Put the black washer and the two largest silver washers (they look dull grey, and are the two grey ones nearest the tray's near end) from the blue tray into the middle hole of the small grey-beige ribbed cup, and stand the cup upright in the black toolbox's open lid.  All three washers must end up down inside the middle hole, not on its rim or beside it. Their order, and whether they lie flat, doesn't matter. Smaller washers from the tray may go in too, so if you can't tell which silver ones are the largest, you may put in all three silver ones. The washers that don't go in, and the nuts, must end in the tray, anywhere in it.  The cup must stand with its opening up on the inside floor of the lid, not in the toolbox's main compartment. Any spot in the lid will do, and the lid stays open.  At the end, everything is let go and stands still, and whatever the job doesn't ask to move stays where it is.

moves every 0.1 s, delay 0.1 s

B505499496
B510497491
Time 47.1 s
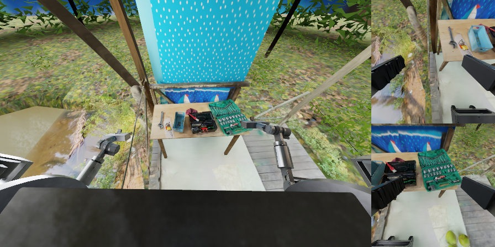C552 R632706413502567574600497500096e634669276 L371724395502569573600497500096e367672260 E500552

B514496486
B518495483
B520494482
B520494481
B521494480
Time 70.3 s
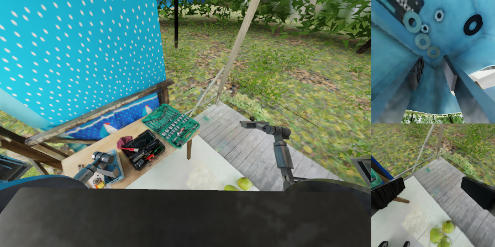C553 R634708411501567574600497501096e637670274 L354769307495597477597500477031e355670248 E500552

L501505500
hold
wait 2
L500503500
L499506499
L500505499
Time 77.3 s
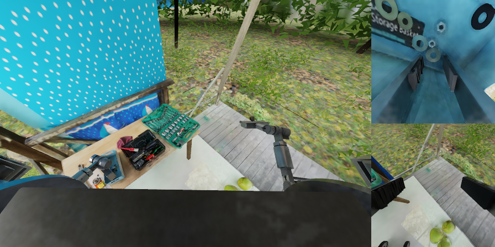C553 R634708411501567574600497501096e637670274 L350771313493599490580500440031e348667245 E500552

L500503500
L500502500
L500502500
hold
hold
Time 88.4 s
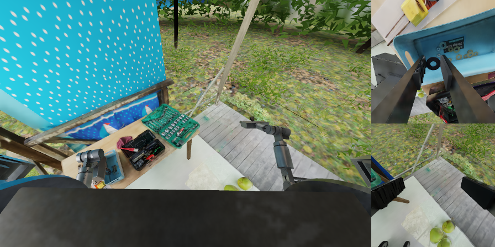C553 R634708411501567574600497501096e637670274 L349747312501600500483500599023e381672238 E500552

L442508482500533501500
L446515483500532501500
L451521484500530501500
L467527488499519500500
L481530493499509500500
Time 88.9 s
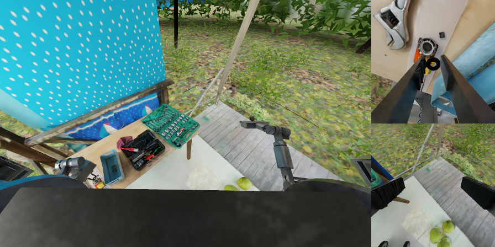C553 R634708411501567574600497501096e637670274 L323757304501600500537499593023e355668231 E500552

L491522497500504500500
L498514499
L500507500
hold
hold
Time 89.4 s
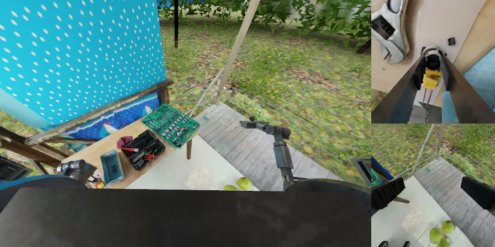C553 R634708411501567574600497501096e637670274 L321764304501600500540499592023e352667232 E500552

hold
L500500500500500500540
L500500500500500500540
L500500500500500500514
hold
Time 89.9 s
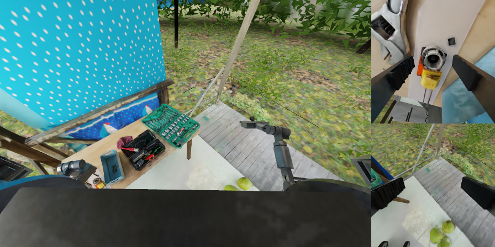C553 R634708411501567574600497501096e637670274 L321764304501600500540499592063e354667231 E500552

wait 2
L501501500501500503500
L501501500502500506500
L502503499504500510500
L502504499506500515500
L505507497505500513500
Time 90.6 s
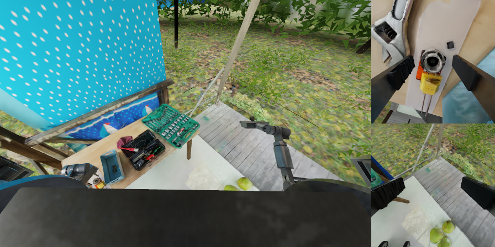C553 R634708411501567574600497501096e637670274 L320765304483598507540500592062e359667227 E500552

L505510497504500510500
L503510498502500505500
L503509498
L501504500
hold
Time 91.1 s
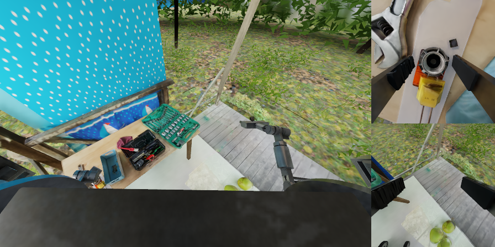C553 R634708411501567574600497501096e637670274 L321769303475596511540500591062e366668223 E500552

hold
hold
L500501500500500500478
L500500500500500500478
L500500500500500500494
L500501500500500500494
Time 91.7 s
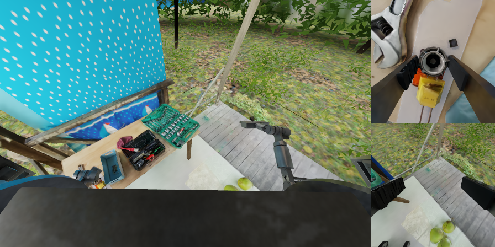C553 R634708411501567574600497501096e637670274 L321769303475596511540500592047e366667223 E500552

L500500500500500500494
L500500500500500500504
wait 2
L500495500
L500490500
L501480501
L502470502
L508460509
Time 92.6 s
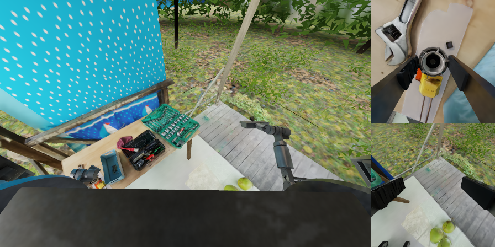C553 R634708411501567574600497501096e637670274 L322759304475596511540500592047e366667223 E500552

L513453515500502500500
L525463530501508500500
L535476542501512500500
L539488546500518501500
L541497549500523501500
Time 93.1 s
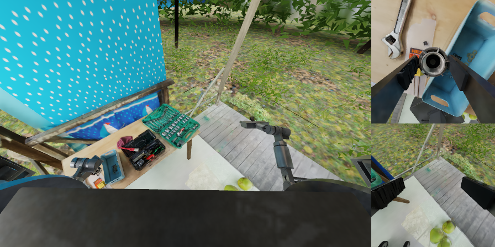C553 R634708411501567574600497501096e637670274 L338743321477596515557501582047e366669230 E500552

L542499548500524500500
L542499548500524500500
L541500548501523501500e505506535
L541499549501523501500e506505537
L542499548500524501500
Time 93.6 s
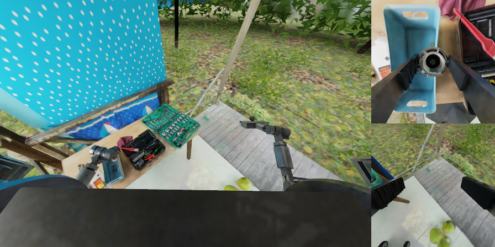C553 R634708411501567574600497501096e637670274 L361743347485596524588501548047e367672248 E500552

L541499548500524501500
L541499548500523500500
L541499549501524500500
L541499549501523501500
L541499548501522501500
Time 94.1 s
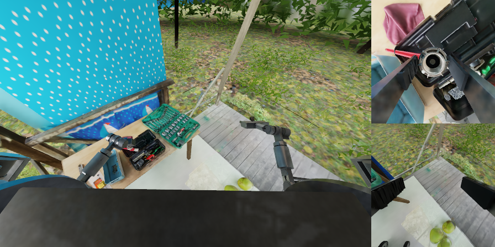C553 R634708411501567574600497501096e637670274 L385743373497596529600502503047e371670272 E500552

L542499549501517500500
L541499549500511500500
L538501543500506500500
L534503538
L525509529
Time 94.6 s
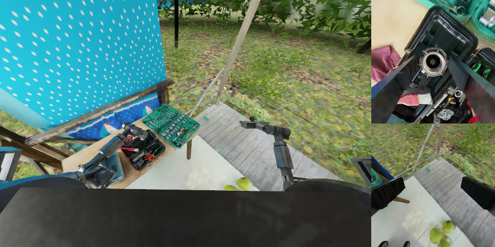C553 R634708411501567574600498501096e637670274 L407744397502596529599502484047e382664295 E500552

L518513520
L509512510
L503509504
L501505501
hold
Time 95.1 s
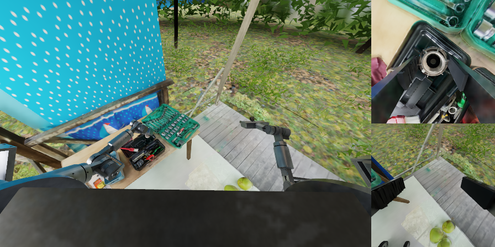C553 R634708411501567574600498501096e637670274 L411749403503596529599502484047e389659304 E500552

hold
hold
L500504500
L501507499
L501509499
L500512500
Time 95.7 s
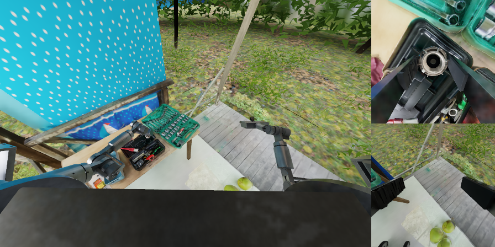C553 R634708411501567574600498501096e637670274 L412753402503596529599502484047e389659304 E500552

L500511500
L500509500
L500506500
L500504500
L500503500
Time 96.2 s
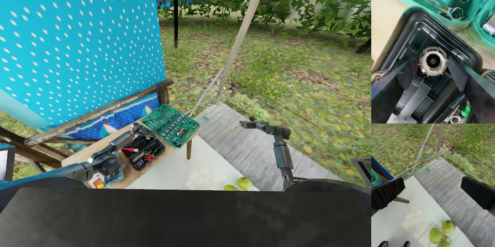C553 R634708411501567574600498501096e637670274 L412757402503596529599502484047e390658305 E500552

hold
hold
hold
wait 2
L500501500500500500514
L500501500500500500509
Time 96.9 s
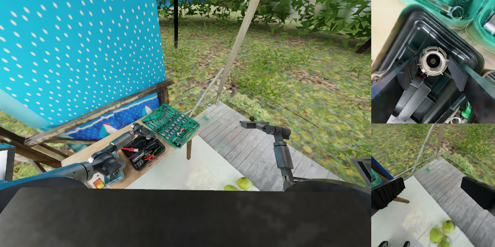C553 R634708411501567574600498501096e637670274 L412757402503596529599502484056e390658305 E500552

hold
hold
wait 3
L500495500
L500490500
L499480499
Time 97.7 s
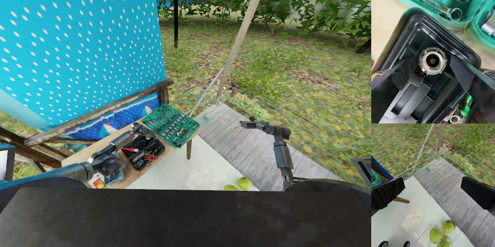C553 R634708411501567574600498501096e637670274 L412753402503596529599502484056e389659304 E500552

L499470498
L499462494
L499457491
L498466489
L498474488
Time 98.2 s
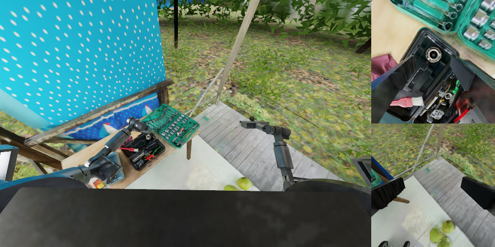C553 R634708411501567574600497501096e637670274 L411733398503596529599502484056e386662299 E500552

L498484490
L499492493
L499497497
hold
hold
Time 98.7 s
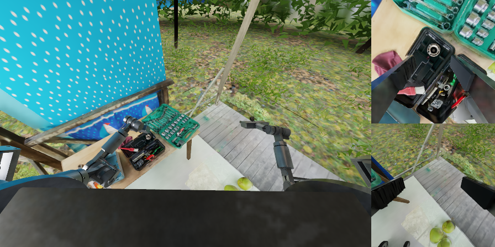C553 R634708411501567574600497501096e637670274 L411729395503596529599502484056e384664296 E500552

hold
hold
hold
hold
hold
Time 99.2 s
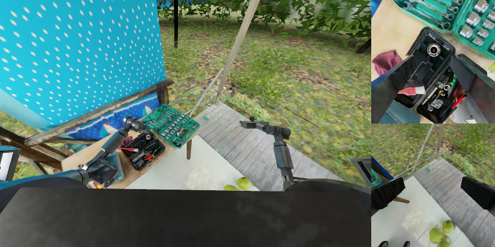C553 R634708411501567574600497501096e637670274 L411729395503596529599502484056e384664296 E500552

hold
hold
hold
hold
hold
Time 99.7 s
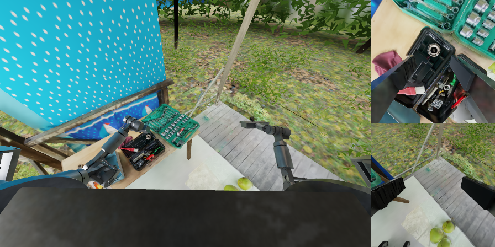C553 R634708411501567574600497501096e637670274 L411729395503596529599502484056e384664296 E500552

done
